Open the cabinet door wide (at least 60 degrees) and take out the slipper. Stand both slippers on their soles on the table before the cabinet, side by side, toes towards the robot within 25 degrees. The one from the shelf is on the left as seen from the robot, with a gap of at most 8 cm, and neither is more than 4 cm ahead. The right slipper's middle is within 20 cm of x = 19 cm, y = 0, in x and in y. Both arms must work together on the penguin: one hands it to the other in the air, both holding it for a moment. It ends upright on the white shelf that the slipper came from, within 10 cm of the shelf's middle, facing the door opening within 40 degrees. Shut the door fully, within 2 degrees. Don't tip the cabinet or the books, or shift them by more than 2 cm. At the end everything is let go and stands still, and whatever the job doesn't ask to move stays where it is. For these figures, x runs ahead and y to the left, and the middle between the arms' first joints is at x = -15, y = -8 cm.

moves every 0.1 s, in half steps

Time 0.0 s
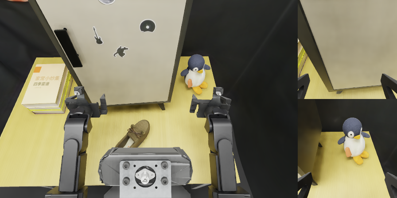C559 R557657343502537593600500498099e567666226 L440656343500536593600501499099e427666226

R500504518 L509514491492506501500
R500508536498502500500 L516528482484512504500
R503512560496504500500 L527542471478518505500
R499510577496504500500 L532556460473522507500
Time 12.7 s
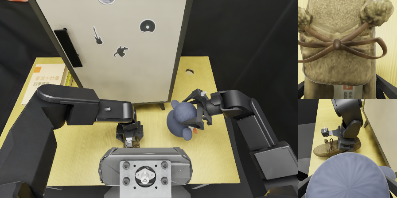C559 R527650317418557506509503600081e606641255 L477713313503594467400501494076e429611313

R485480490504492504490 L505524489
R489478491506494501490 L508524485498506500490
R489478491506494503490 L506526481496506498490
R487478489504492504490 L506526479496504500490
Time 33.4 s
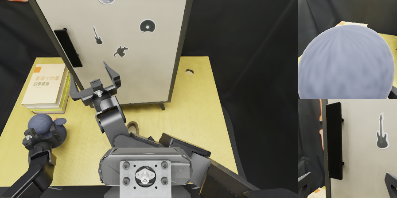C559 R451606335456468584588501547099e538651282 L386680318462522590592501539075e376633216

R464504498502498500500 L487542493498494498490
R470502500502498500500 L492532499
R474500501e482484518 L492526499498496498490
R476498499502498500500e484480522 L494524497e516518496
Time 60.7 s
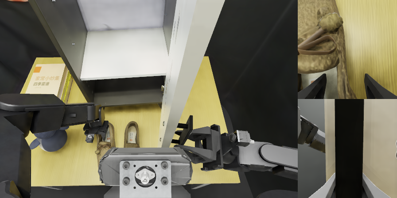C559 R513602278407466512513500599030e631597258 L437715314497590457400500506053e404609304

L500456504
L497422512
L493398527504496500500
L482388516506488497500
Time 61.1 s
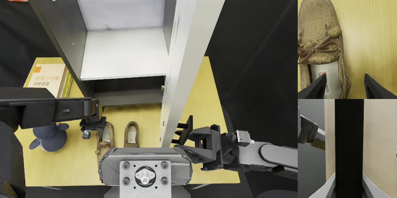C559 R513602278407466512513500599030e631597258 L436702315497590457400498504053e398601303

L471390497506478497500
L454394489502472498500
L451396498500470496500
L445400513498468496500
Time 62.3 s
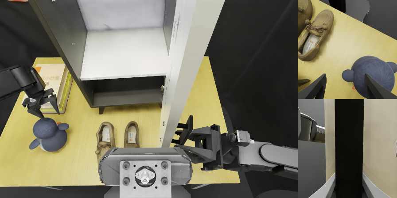C559 R513602278407466512513500599030e631597258 L403663321527584453413501451053e374576284

L423472533500470498500e500470498
L415478532498472502500
L426486525498472498500
L432492522500474502500
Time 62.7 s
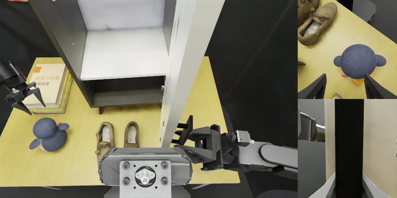C559 R513602278407466512513500599030e631597258 L388659327537583458424501436053e374573285

L448494516500480500500
L468498506500488498500
L478512499498488500500
L483518496498490500500
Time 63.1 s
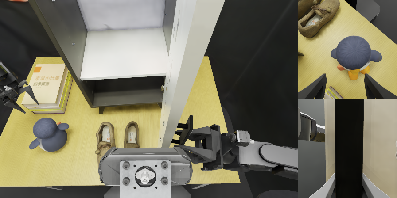C559 R513602278407466512513500599030e631597258 L382659328540583460429501430053e374574285

L481518494498490500500
L488512497500490498500
L488510499500492498500
L490512499500492500500
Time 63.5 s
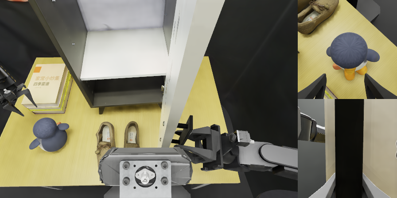C559 R513602278407466512513500599030e631597258 L379662327541583461432500427053e374576285

L488512499500492500500
L492510497500492498500
L494506501500494498500
Le505494505
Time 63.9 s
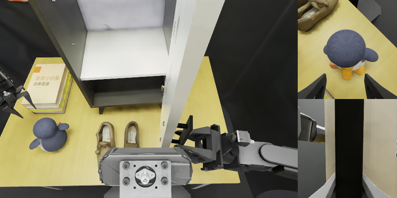C559 R513602278407466512513500599030e631597258 L378664326543582462434500425053e374577285

L498498504
L498496504
L502488514
L502488514
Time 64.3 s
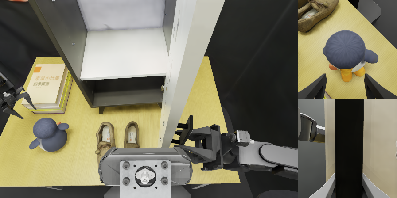C559 R513602278407466512513500599030e631597258 L378665325543582462434499425053e374577285

L501490512
L501496506
hold
hold
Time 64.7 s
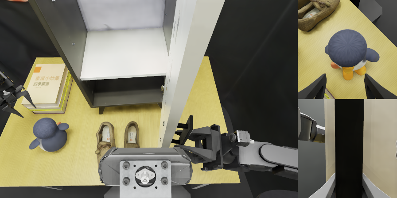C559 R513602278407466512513500599030e631597258 L378664326543582462434500424053e374576285

hold
hold
L502502500502500500540
L504504498500498500540
L507508491500498500532
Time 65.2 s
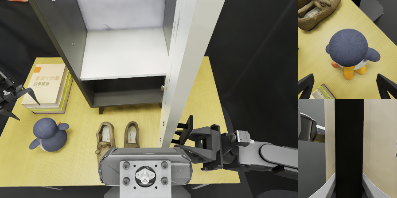C559 R513602278407466512513500599030e631597258 L378664327543582463435500424087e374576286

L509514487500500500513
L516520478498500496505
L513526472
L514538462
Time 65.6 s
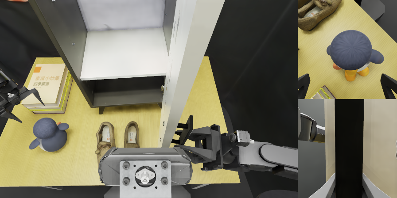C559 R513602278407466512513500599030e631597258 L380667326543583465435501424098e374577285

L517546458
L523550457
L525550459
L514532468
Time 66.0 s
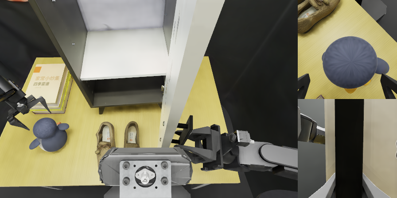C559 R513602278407466512513500599030e631597258 L385675321543583464435501424098e374581284

L511528471
L511532477
L514536468
L511524475
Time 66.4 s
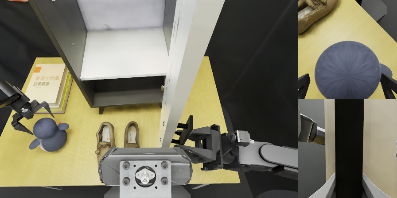C559 R513602278407466512513500599030e631597258 L386680319543583464435500424098e373583284

L512518480
L510520483
L512524478
L512522478
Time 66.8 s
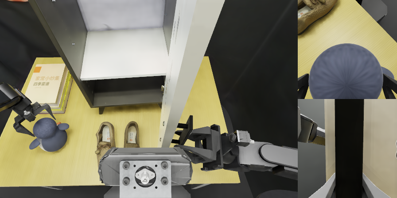C559 R513602278407466512513500599030e631597258 L387682317543583464436500423098e373584284

L514520482
L514520482
L514520482
L512514484
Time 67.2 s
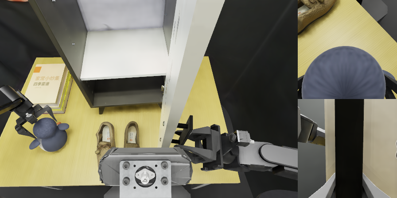C559 R513602278407466512513500599030e631597258 L388684316543583464436500423098e373585284

L511510489
L511508489
L509508489
L509508489
L509508489
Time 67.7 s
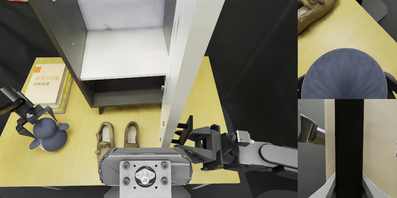C559 R513602278407466512513500599030e631597258 L389685316543583464436500423098e373586283

L507506491
L504504496
hold
hold
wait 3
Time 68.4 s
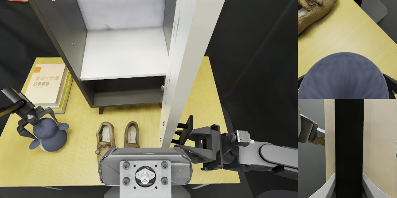C559 R513602278407466512513500599030e631597258 L389685315544582463436500424098e374586283

L500500500500498500460
L500500500500498500460
L498500498500500500460
L498500498500500500460
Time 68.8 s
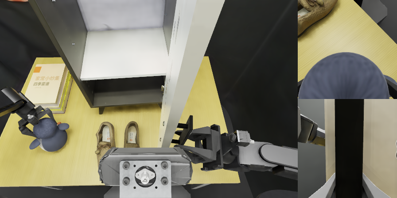C559 R513602278407466512513500599030e631597258 L389685315544582463436500423084e373586283

L498500498500500500460
L498500498500500500460
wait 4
L500472500
L500444500
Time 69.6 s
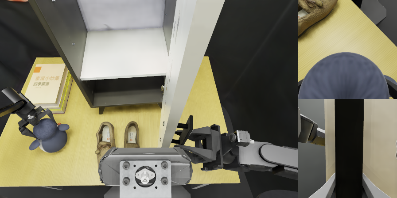C559 R513602278407466512513500599030e631597258 L390684313545581462436499423084e373585282

L523414503500488496490
L540398511500478496490
L567406508501472488490
L580416509500470486490
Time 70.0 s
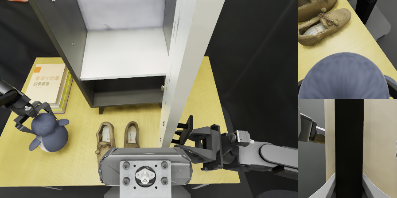C559 R513602278407466512513500599030e631597258 L399668313554578468452497412084e368578276

L575420505498470486490
L570420510503468488490
L564420513503468488490
L559424509501468488490
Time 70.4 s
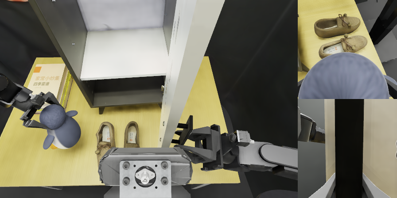C559 R513602278407466512513500599030e631597258 L415653315568571483477499403084e364575268

L557434505499468490490
L553434506501468492490
L552430510503466494490
L554424512503468494490
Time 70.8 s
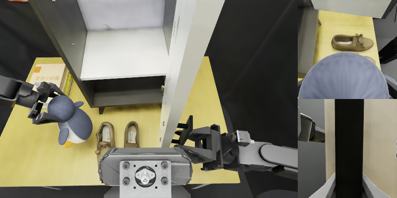C559 R513602278407466512513500599030e631597258 L427640318575567502505498400084e361573261

L556424512503470494490
L558422511503470492490
L558420513505470493490
L556420518505470495490
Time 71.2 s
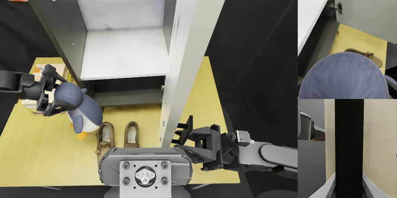C559 R513602278407466512513500599030e631597258 L437627324573564523533497405084e360569257

L559418521505470493490e497498488
L557418523507472495490e500500500
L558420529505472495490
L560428529504472500490
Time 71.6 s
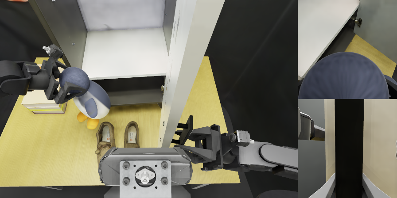C559 R513602278407466512513500599030e631597258 L445616331564564543559496419084e360568258

L565418541508474499490
L561416543506476499490
L554426550504472502490
L551428554504472504490
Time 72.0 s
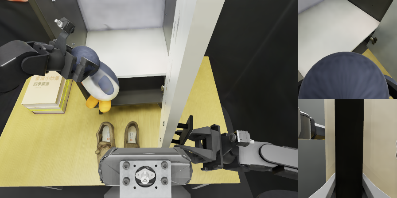C559 R513602278407466512513500599030e631597258 L453604342549565558578497438084e366566271

L549436553502474504490
L545440557502474504490e554482580
L531454541504484502490e539490554
L526458551504482500490
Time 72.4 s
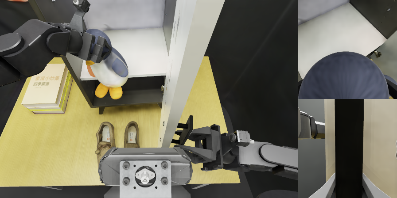C559 R513602278407466512513500599030e631597258 L460598351537568563588497452084e376563285

L512466565496470504490
L523460556502482504490
L527460555502482504490
L510468567496468504490
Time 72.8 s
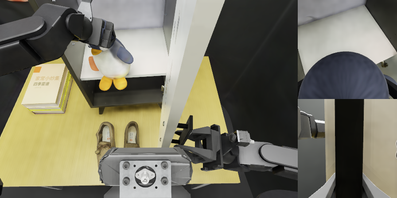C559 R513602278407466512513500599030e631597258 L462595359526572565594497466084e384559294

L517466560502478504490
L521468558502482504490e557480540
L506476568496470504490
L511478563498476500490
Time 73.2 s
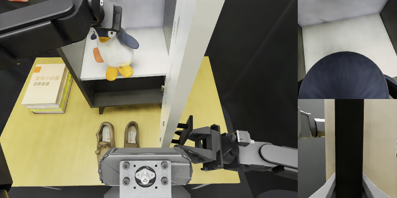C559 R513602278407466512513500599030e631597258 L466594372511576564599498486084e398556304

L519480560498480502490
L506482570494470503490
L507478564498474502490
L513482561498478502490
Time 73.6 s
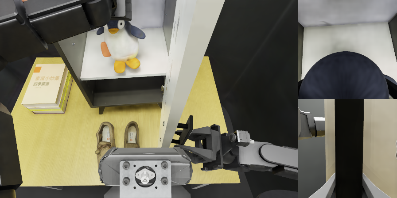C559 R513602278407466512513500599030e631597258 L469595382500580561600499501084e411554311

L504490564494474501490
L502492568496472500490
L504500548500484500490
L496510535500490500490
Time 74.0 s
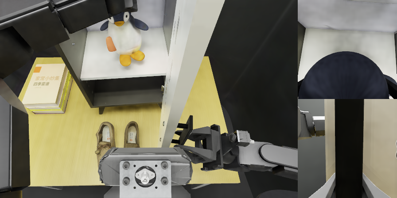C559 R513602278407466512513500599030e631597258 L471596392492581558599499514084e422554314

L491518525500492500490
L494520521
L504512516
L504506514500498502490
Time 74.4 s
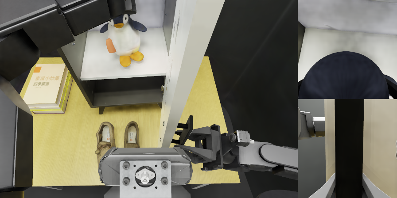C559 R513602278407466512513500599030e631597258 L469600395491582557599500517084e424557316

L502504514
L502504514e513514507
L502506514500498500490e511514507
L501508512
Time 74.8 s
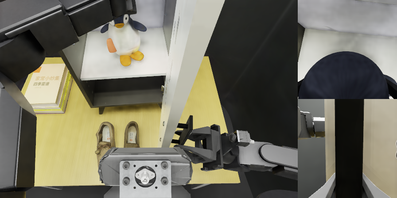C559 R513602278407466512513500599030e631597258 L469602397490582556598500518084e425558316

L501506508
L502506504
L502506502
L502506502
L502506502
L504506502
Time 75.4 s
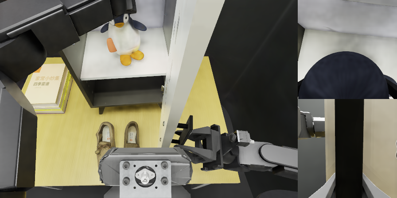C559 R513602278407466512513500599030e631597258 L469602397490582556598500519084e426559317

L504506500
L502506500
L502504500
hold
L502504498
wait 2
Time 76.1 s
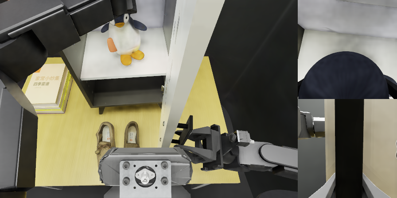C559 R513602278407466512513500599030e631597258 L469602398490582557598499519084e426559317

L502502500500500500517
L502502500500500500517
L502502500500500500515
L498490500
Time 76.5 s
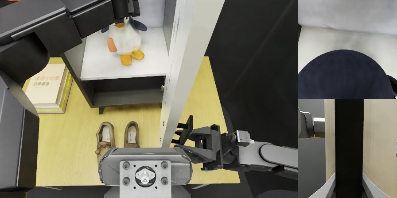C559 R513602278407466512513500599030e631597258 L470605397490583555598500518098e426560317

L496480504
L495482505
L494484503
L499466490
L501450476
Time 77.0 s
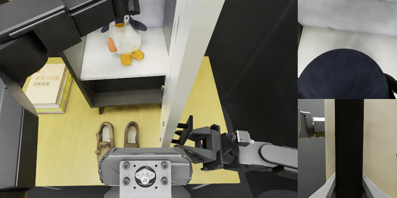C559 R513602278407466512513500599030e631597258 L470603397490583555598499519098e426559317

L504440467
L502442468
L503442453502506504500
L503438441502510504500
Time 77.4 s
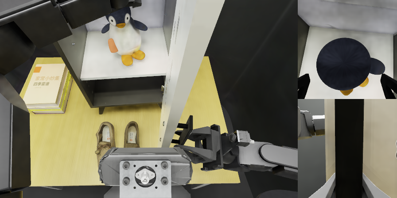C559 R513602278407466512513500599030e631597258 L472589388490582557599500517099e423550314

L498462432506522503500
L495490426509534505500
L494514448502524504500
L492526451502524504500
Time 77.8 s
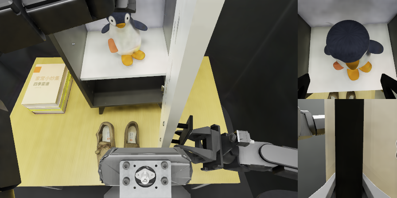C559 R513602278407466512513500599030e631597258 L471586377497579562600503501099e411547308

L497534444506532503500
L486538449502522502500
L480544454502520500500
L490542449506528501500
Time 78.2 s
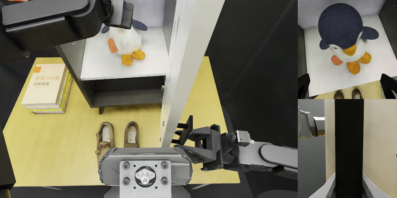C559 R513602278407466512513500599030e631597258 L470591368508576565598505483099e401552305

L480548446504524502500
L472552451504520500500e438558471
L478552446506522499500e438562467
L471562439502522498500
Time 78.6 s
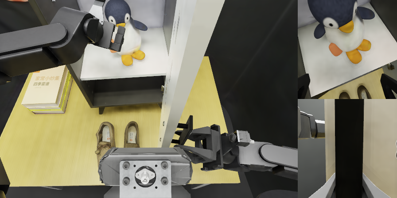C559 R513602278407466512513500599030e631597258 L465600359518572566594506467099e389562299

L479540460500514500500
L476534465504510498500
L477540458508514497500
L455564443502514498500
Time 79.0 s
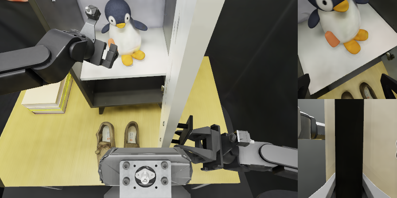C559 R513602278407466512513500599030e631597258 L461606351527569568591506458099e380568291

L469542463500508498500
L469538463502506498500
L469540457505510495500
L443558446502506496500
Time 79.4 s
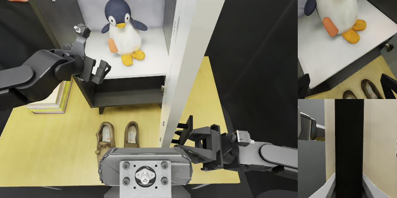C559 R513602278407466512513500599030e631597258 L456611345533565568588506452099e372572282

L460540466
L466534464500504498500
L465534458505508493500
L432548450504500496500e454516401
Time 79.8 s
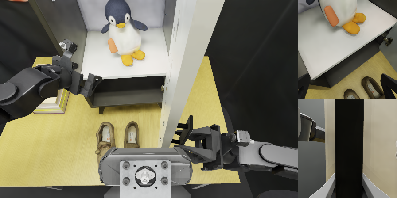C559 R513602278407466512513500599030e631597258 L447617338539560570586504449099e364575268

L452538465e472512435
L462524466501500494500
L460510464511506491500
L422530453503496494500
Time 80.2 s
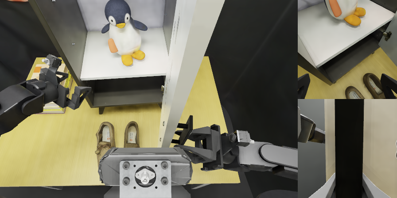C559 R513602278407466512513500599030e631597258 L439620331544553572584503446099e359574254

L444526468
L452522469502498498500
L449514464507502491500
L419522459504492496500
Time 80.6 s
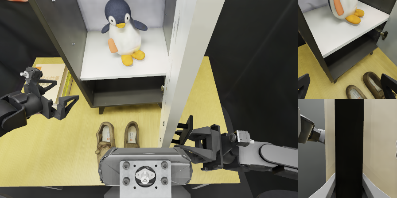C559 R513602278407466512513500599030e631597258 L430621324548546575584501445099e356570240

L433522478502490500500
L457516479502496498500
L465510478502500496500
L451510478502496500500
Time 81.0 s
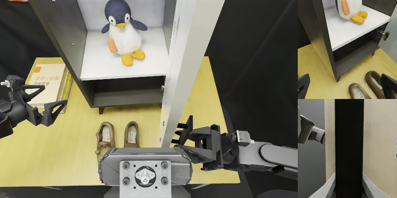C559 R513602278407466512513500599030e631597258 L423621321549540577584500446099e356566231

L456510483502494500500
L468514484
L474512487498498500500
L475510489
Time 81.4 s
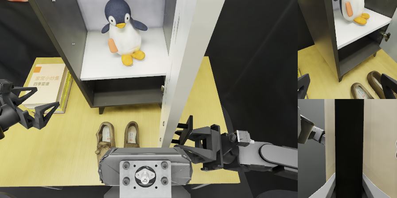C559 R513602278407466512513500599030e631597258 L419620319550538578585500447099e357564226

L473512489500496500500
L474512487
L476514485498498500500
L481512490
